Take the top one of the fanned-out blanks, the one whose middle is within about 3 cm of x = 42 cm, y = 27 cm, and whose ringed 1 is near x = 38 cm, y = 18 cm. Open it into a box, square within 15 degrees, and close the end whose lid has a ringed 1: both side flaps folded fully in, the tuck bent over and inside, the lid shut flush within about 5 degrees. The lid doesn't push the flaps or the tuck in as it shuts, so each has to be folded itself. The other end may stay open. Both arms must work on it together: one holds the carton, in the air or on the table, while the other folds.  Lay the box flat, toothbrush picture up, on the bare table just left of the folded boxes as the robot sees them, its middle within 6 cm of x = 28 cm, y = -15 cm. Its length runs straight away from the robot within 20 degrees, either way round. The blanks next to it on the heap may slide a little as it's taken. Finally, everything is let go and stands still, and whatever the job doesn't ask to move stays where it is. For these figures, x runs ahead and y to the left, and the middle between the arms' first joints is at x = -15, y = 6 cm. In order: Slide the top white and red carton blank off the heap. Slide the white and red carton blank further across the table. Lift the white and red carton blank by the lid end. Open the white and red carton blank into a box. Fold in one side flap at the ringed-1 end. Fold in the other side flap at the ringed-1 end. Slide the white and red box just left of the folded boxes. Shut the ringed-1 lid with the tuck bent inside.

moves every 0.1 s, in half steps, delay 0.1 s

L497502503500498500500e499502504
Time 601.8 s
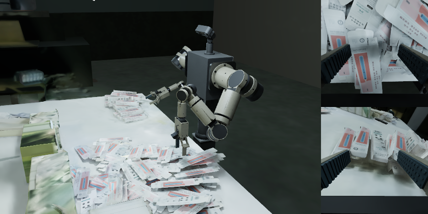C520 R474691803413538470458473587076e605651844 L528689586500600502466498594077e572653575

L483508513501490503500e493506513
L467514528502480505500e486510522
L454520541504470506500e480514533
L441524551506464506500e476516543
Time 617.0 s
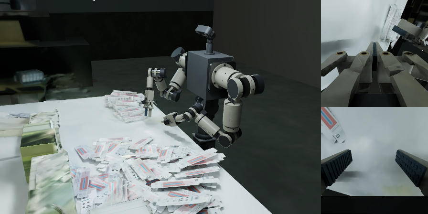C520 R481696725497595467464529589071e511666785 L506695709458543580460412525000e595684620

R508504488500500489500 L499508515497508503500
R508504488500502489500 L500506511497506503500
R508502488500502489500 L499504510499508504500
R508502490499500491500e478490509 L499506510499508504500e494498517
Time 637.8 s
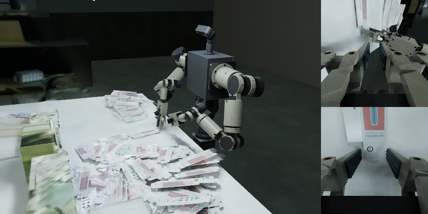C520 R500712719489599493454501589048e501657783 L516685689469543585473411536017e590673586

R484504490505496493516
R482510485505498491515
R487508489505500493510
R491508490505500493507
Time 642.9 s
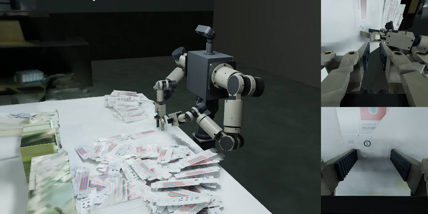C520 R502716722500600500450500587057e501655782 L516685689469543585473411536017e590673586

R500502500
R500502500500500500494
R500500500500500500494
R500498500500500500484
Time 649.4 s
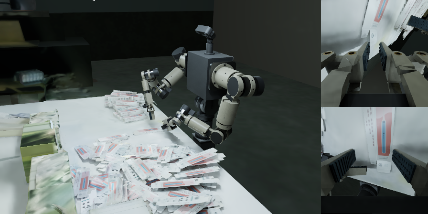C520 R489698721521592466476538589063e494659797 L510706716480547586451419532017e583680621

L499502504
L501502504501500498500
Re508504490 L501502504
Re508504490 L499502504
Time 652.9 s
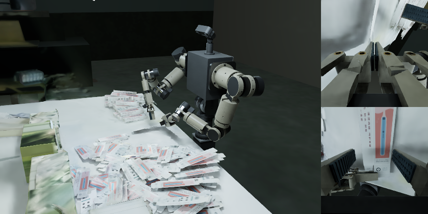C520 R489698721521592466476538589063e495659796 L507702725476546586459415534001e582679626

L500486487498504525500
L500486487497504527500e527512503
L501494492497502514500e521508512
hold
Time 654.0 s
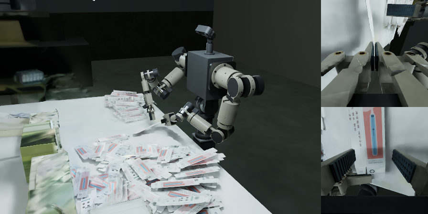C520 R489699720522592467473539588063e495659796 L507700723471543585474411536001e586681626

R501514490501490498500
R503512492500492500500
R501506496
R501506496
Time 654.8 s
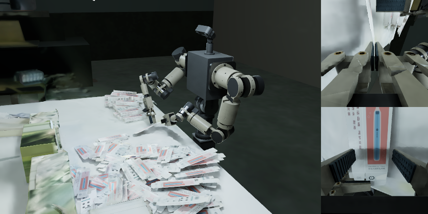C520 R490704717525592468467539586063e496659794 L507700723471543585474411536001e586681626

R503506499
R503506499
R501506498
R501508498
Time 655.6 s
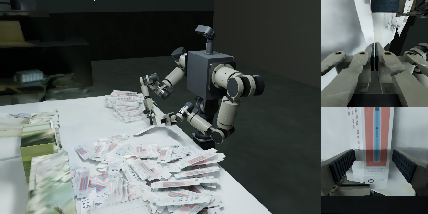C520 R491706717525592468467539586063e497660794 L507700723471543585474411536001e586681626

R500506500
R501506498
hold
R500502500500498500492
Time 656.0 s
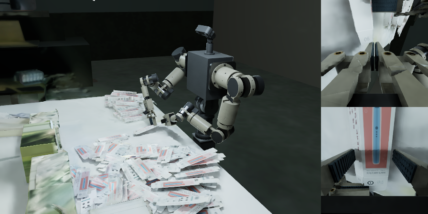C520 R491707717525592468467539586063e497660794 L507700723471543585474411537001e586681626

R499504502500498500492
R501504503500500500493
R502504501
hold
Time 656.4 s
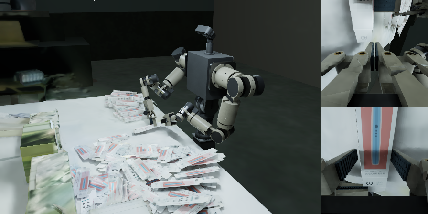C520 R491708717525591468466539586056e497660794 L507700723471543585474411537001e586681626

R499502502502500501494
R499504504502500501494
R499502502500502500488
R499500502500500500491
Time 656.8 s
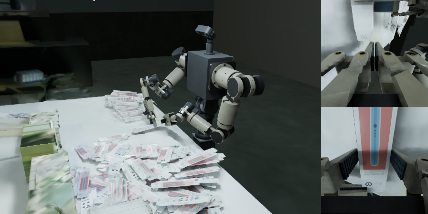C520 R491709717525592469466538586051e497660794 L507700723471543585474411537001e586681626

R499500502500500500484
R499500502500500500485
R499500502500500500485
hold
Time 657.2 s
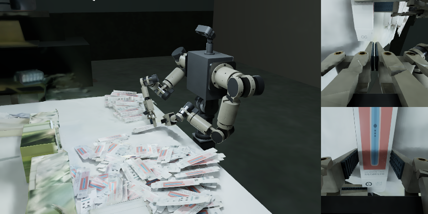C520 R491708717525592468467539586049e497660794 L507700723471543585474411536001e587682626

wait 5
L508500507505498504514
L517500512508496507508
L514502509504500508496
L503502503497502508491e512504515
L500502500492508516500e505502510
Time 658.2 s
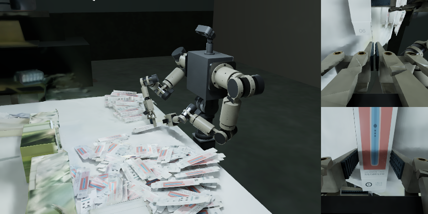C520 R491708717525592469467539586049e497660795 L509700724468539586479408534002e590683626

L502498501491512526500
L501500498490512528500
L500502500489514530500
L500502500489514530500e499500502
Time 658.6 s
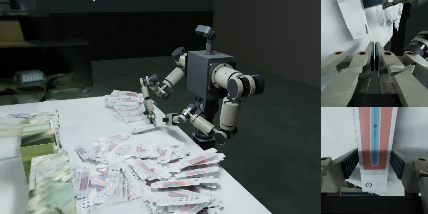C520 R491708717525592469467539586049e497660795 L509699724468539586501409541001e590683626

L501502498488514528500e505502510
L498500499490512528500
L498500499490512528500
L501502498488514528500
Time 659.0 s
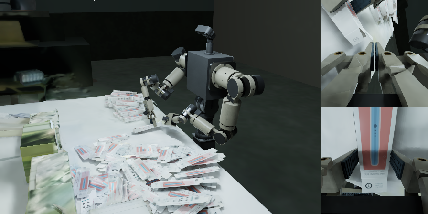C520 R491708717525592469467539586049e497660795 L508700724468539586528417548001e590683625

L498500499487514529500e500500506
L496502499489514530500e505502515
L496500499492512529500
L496500499490512528500
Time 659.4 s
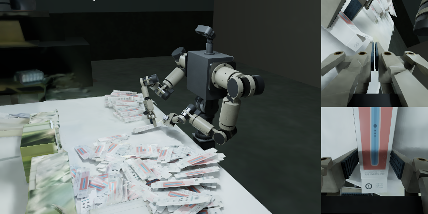C520 R491708717525592469467539586049e497660795 L508700724467539586552431550001e589683624

L498500499488514528500
L496502499487514529500e501500509
L496500499489512530500e507502517
L496498499490512528500
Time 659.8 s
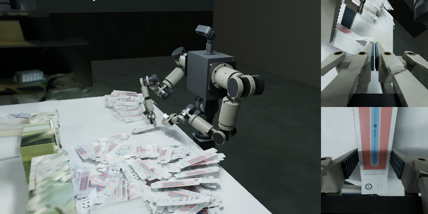C520 R491708717525592469467539586049e497660795 L507700723468539586569447550001e587682623

L496500499488514528500
L498500499495508515514e500500506
L500500500499502502509e510504514
L500500500500500500506
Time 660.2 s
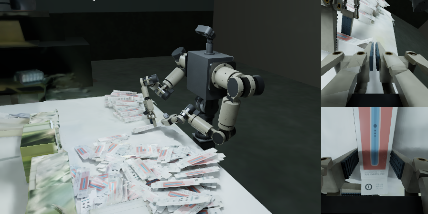C520 R491708717525592469467539586049e497660795 L506700723468539586579461547007e587682623

hold
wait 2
L503496492
L506492483
L508492477
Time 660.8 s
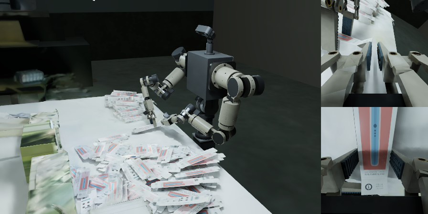C520 R491708717525592469467539586049e497660795 L507699722468539586579462547010e588682623

L508492477e523508508
L508490477e522508514
L505490485
R497494497501512498490 L503490486498500506509
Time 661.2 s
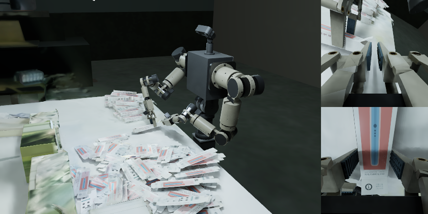C520 R491708717525592469467539586049e497660795 L508697717468539586579461547010e591683623

R493486495501522496490 L500484481497500509509
R495486496501518496490 L502488484499500508507
R495486496501520496490 L500488483499500510508e513504505
R495484496501524496490 L499484480496500511508e511504504
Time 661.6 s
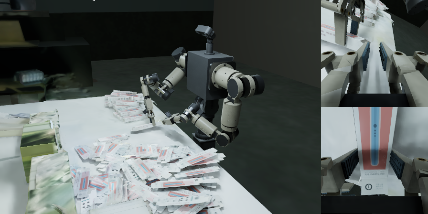C520 R490706717523591466480538590049e498661794 L509694713465539586582467548019e592684620

R497486497499520496490 L499484485497500509505
R498486495499522496490 L498488482497502509510
R495484496501526496490 L497486480496502511509
R497486497501518496490 L497488484497500509506e506502500
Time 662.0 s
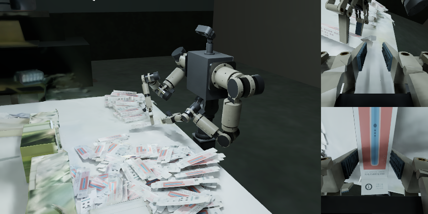C520 R489703716519591463499538593049e499662794 L508691709463538585584475548030e594684619

R498486495501522496490 L492490487496500511510e506502502
R496484494501530496490 L488488485497500514510
R498484495500532494490 L486490485497500514513
R498486495500532494490 L484494486495502515508
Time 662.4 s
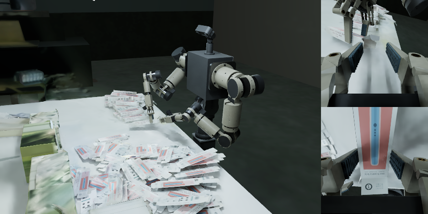C520 R488699715514591460522536590049e500663793 L506688706459536584586486549045e594684618

R499492497501516496490 L490496492497502509505
R501492496501516496490 L492496493497500508506
R499490496501526496490 L487496489496500511506
R501494496499518497490e496500505 L490498492497500508500
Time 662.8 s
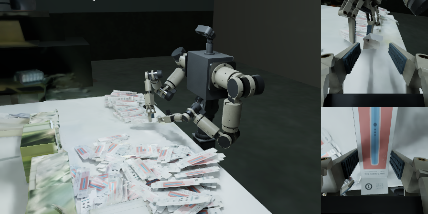C520 R487697714509591459539534586049e502663792 L503687704456535583588495548053e594684616

R501494496499518496490e495498507 L491498495497500508506
R498494499501522496490 L489496494496500511505
R499494496501518496490 L489498494497500509500
R501496496501520496490 L491500495497502509505
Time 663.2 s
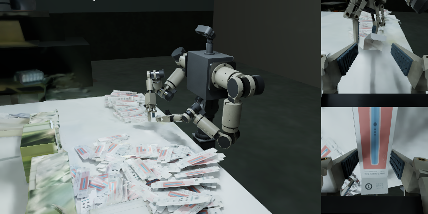C520 R487696714506591458550533580049e503664792 L501686703454534582588501548058e593684615

R501496496501520496490 L492500493497502509505
R501496496501518496490 L492500493497500508500e503502503
R501496496501512498490e494496506 L495500496498500506500e504502506
R503498497501512498490e491496507 L494500498498500506505
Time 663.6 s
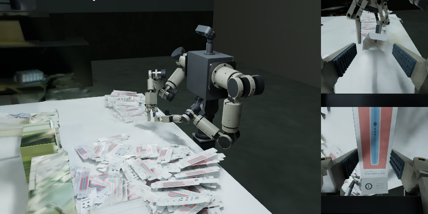C520 R487695713503591459562531572049e504664790 L499686701453533582588508548062e593683614

R498498499501516498490 L493500495497500508505
R501498496501514498490 L495500496497500508500
R501498496501514498490 L494502498498500506500
R501498498501510498490 L496502499
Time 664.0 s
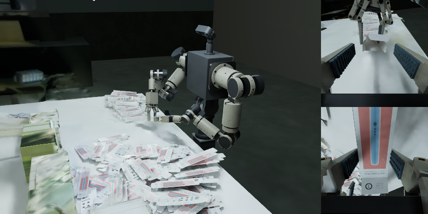C520 R487695712499591459572529564049e504664790 L498686701451531581587513547066e594683613

R503498499501508498490e490496505 L497500497499502504505
R503498497499510497490e489494507 L497500497498502506505
R499498497501512498490 L497500497498500506500
R501498498501512498490 L497500497498500506500
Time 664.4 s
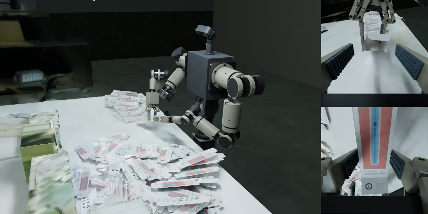C520 R488694712498591460577527558049e503663790 L497686700450531581587517547070e593683612

R503496497501510498490 L496502499498500506500
R503498497501508498490 L496502499
R501498496501510498490e490494503 L497500497499500504505
R501498496501512498490e489492502 L497500497497500508505
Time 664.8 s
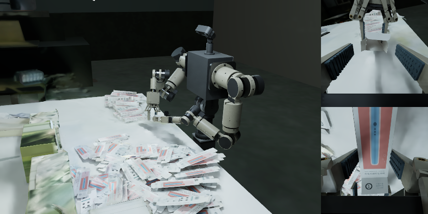C520 R488694711496592460582526551049e504663789 L496686699449530581586521547071e594683612

R499498497501512498490 L497500497497500508500
R501498496501512498490 L497500497498500506500
R503496497501512498490 L496502499498502506500
R503498499501508498490
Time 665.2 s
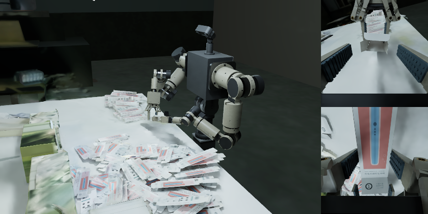C520 R488693711494592461586525544049e503662789 L496686699448528581585525546074e594683611

Re489494507
Re488496509
hold
hold
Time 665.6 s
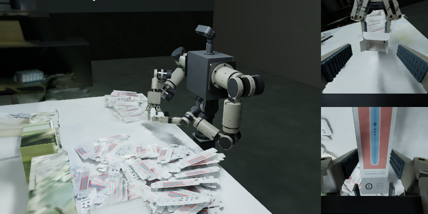C520 R488693711493592462587524542049e502662789 L495686699448528581585526545074e594683611

hold
hold
hold
L495502507502498501500
L493506513
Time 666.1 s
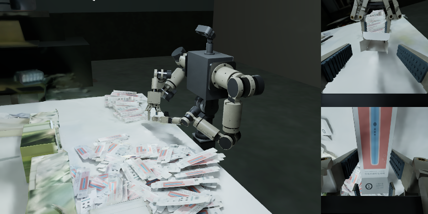C520 R488693711493592462587524542049e502662789 L495686699448528581585526546074e594683611

L493508514503500499500
L493506514
L494504511502498501500
L495502507
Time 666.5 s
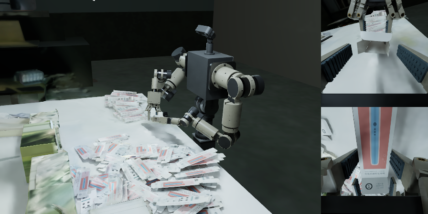C520 R488693711493592462587524542049e502662789 L494688702447527581585525547074e593683613

L497502509500500500491
L497502509500500500491
L498502506500500500493
L503500499500500500485
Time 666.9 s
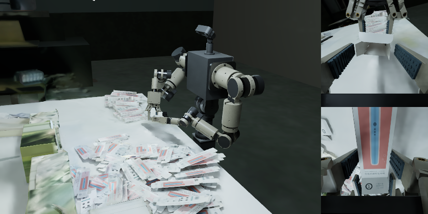C520 R488693711493592462587524542049e502662789 L493688704447526580584525547067e593684615

L506498496500500500486
L503500497500500500490
L503500497500500500485
L506498496500500500487e509504510
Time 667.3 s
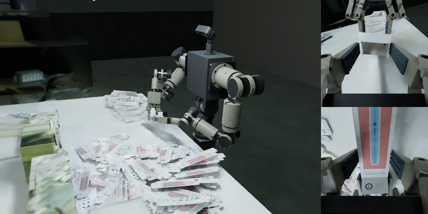C520 R489693711493592462587524542049e502662789 L494688703447526580584526547049e594684615

L506498496502498501478e514506515
L503498497502496501485
L500500500501490503479
L499502502502484505486
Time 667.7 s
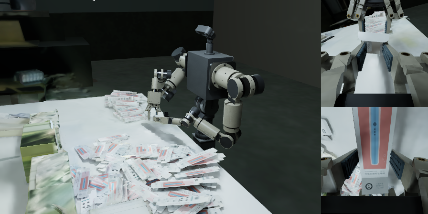C520 R488693711493592461587524542049e502662789 L494688702444525579583526550025e597685618

L502502505501488504486
L502502505501492503492
L501502504502492501500
L500502506501492503500
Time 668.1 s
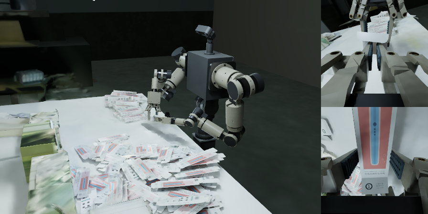C520 R488693711493592461587524542049e502662789 L494688703437523574577529557006e604686625

L501500504
L501502503
L499502504
L499502504
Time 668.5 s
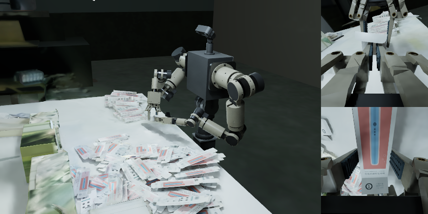C520 R488693711493592462587524542049e502662789 L494688704434522572575529559005e607687629

L499502504
L499502504
L499500504
hold
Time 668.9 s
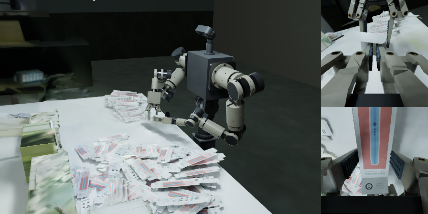C520 R488693711493592462587524542049e502662789 L494689704434522572575529559005e607687629

hold
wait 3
L499500504
L499500504
hold
